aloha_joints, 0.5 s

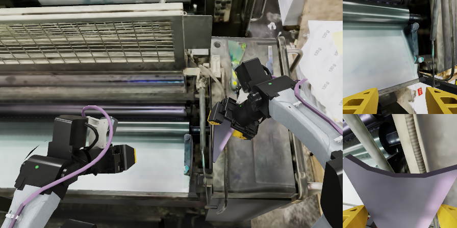R joints 22 102 75 -51 -23 41, 316 -82 99, 3 44 -90, -29 -86 -43, 65. L joints -9 54 44 -52 24 -15, 210 178 155, 37 -48 -80, -10 -87 48, 43. Camera -5 -6 854, 43 9 -90, 4 -100 -8
[-0.151, 0.935, 0.772, -0.901, 0.423, -0.265, 0.47, 0.377, 1.780, 1.303, -0.883, -0.407, 0.724, 0.70]

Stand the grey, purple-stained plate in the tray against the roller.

[-0.336, 0.987, 0.819, -0.753, 0.400, -0.528, 0.47, 0.495, 1.722, 1.227, -0.606, -0.556, 0.917, 0.26]
